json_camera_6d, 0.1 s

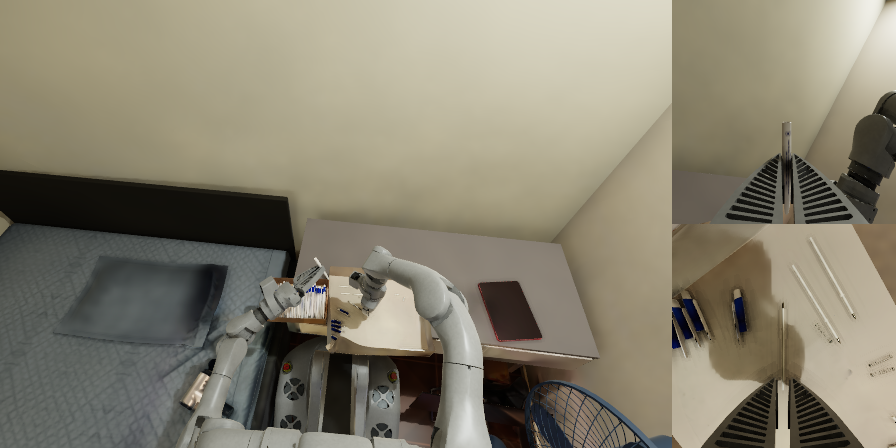R 127 344 1351, -2 62 78, 59 -63 51, 12. L -55 159 1216, 78 -58 22, 45 29 -84, 9. Camera 1295, 1 -62 -78
{"right": {"position": [0.127, 0.344, 1.351], "rotation": [-0.808, -0.472, 0.352, 0.589, -0.627, 0.510], "gripper": 0.012}, "left": {"position": [-0.055, 0.159, 1.216], "rotation": [-0.431, -0.758, -0.491, 0.450, 0.291, -0.844], "gripper": 0.009}}

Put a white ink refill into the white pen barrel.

{"right": {"position": [0.125, 0.346, 1.353], "rotation": [-0.809, -0.471, 0.352, 0.587, -0.630, 0.509], "gripper": 0.013}, "left": {"position": [-0.055, 0.159, 1.217], "rotation": [-0.431, -0.757, -0.491, 0.451, 0.291, -0.844], "gripper": 0.003}}
